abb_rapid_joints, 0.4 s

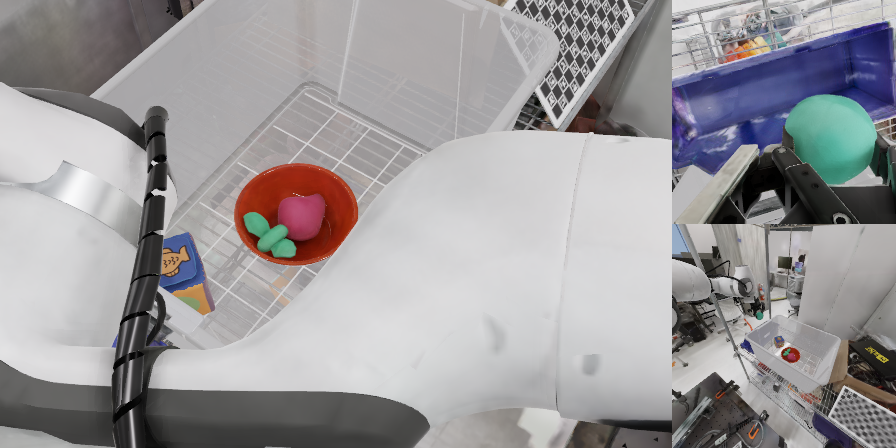R joints 33 56 -18 -52 11 117 120, 771 319 270, 22 -1 -98, 96 -17 22, 55. Camera 385 388 840, 34 -45 -83, -80 -60 0
MoveAbsJ [33.4,55.7,-18.4,-52.2,10.5,117.5,120.3], vmax, fine, tool0;
g_MoveTo 54.6;

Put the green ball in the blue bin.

MoveAbsJ [34.9,58.5,-19.8,-53.2,9.7,122.4,123.1], vmax, fine, tool0;
g_MoveTo 14.1;
